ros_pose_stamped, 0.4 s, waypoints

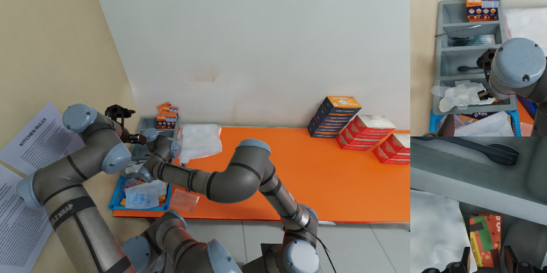R 456 316 62, 0 0 -100, 31 -95 0, 42. L 374 361 409, 46 -3 -89, -2 -100 2, 88. Camera -80 46 975, 66 1 -75, 2 -100 0
right_pose: {position: {x: 0.4561, y: 0.3161, z: 0.0620}, orientation: {x: 0.987, y: 0.159, z: -0.001, w: 0.002}}
right_gripper: {position: 0.0423}
left_pose: {position: {x: 0.3739, y: 0.3613, z: 0.4086}, orientation: {x: 0.972, y: -0.009, z: 0.235, w: 0.013}}
left_gripper: {position: 0.0875}

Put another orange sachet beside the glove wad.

right_pose: {position: {x: 0.4641, y: 0.3157, z: 0.0935}, orientation: {x: 0.987, y: 0.159, z: 0.000, w: -0.001}}
right_gripper: {position: 0.0544}
left_gripper: {position: 0.0876}
